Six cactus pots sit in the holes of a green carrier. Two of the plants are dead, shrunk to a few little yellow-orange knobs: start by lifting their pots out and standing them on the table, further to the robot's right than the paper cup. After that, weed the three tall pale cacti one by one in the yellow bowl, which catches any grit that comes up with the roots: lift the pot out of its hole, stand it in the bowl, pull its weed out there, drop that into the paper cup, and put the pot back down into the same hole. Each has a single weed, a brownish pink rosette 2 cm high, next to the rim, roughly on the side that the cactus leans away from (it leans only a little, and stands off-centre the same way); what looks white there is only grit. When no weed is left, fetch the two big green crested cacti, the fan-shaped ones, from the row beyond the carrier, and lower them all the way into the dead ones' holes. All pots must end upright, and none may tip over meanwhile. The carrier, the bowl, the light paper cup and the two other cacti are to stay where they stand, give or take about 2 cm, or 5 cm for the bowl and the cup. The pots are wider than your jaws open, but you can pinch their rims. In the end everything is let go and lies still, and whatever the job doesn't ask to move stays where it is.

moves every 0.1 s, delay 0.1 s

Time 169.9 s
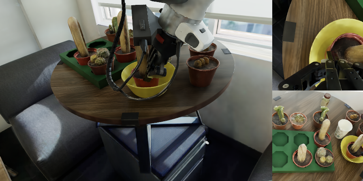C537 R499579368457588520499478597005e417481328

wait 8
R500495499
R500488499
R500477500
R499467500
R494453504500498501495
R490443508
R481437517499496501495
R473436524499495500495
R468444529498495500495
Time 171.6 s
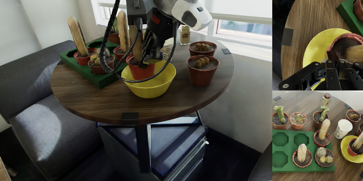C537 R496566370456588520495476597005e413477327

R465454530497496501495
R463462528497496501495
R471474518496498501495
R472477518497498501495
R471477520497498501495
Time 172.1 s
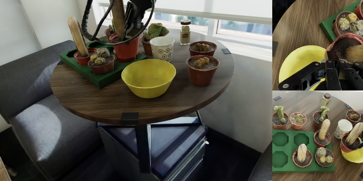C537 R485553381455588517489475596005e405471329

R467475524497498501495
R472477520497499501495
R471476523497498500495
R471476525497498500495
R469475529497498500495
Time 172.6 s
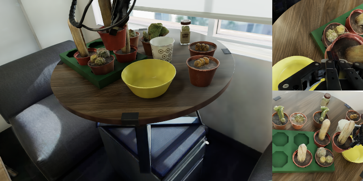C537 R475549390454588515484476596005e400468330

R475478523
R476478526498499501495
R477478529
R477478534
R481480529
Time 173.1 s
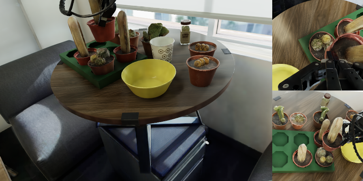C537 R466545401454588512480477595005e396466332

R484482534
R487484539
R489486546
R494488540
R496496543
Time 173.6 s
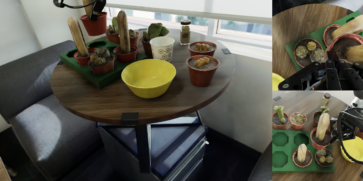C537 R459542412454588510480478595005e394466335

R497503545
R496508550
R498505542
R496508543
R496509543
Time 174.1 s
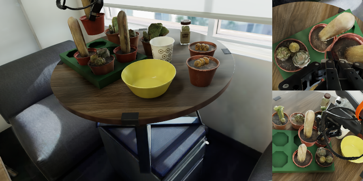C537 R455546423454588510479478595005e396468339

R494512547
R495508540
R494511541
R493513542
R492516545
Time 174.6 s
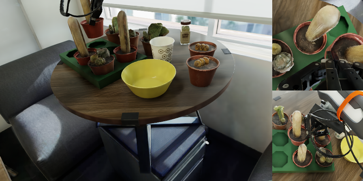C537 R450554436454588510479478595005e398472345

R494511538
R494512537
R495511535
R496511534
R496509533
